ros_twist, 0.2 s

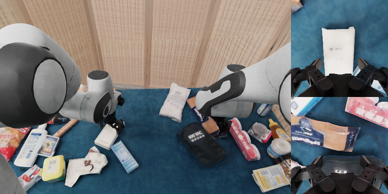R 498 -259 73, 0 0 -100, -83 -56 0, 85. L 480 205 43, -1 0 -100, -38 -92 0, 85. Camera -4 36 784, 68 1 -73, 3 -100 1

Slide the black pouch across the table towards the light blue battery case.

right_twist: {linear: {x: 0.001, y: 0.002, z: -0.110}, angular: {x: 0.00, y: -0.01, z: 0.00}}
right_gripper: {position: 0.085}
left_twist: {linear: {x: 0.000, y: 0.000, z: 0.000}, angular: {x: 0.00, y: 0.00, z: 0.00}}
left_gripper: {position: 0.085}
